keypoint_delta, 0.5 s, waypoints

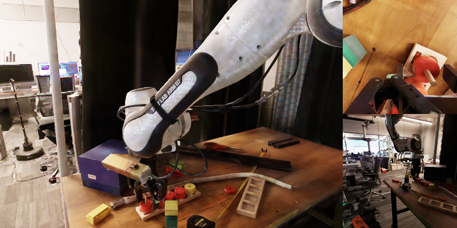R -83 423 582, 0 100 0, -82 0 57, 56. Camera 461, -1 25 97, 100 3 0

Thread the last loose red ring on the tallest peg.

R551441520505500520495501480
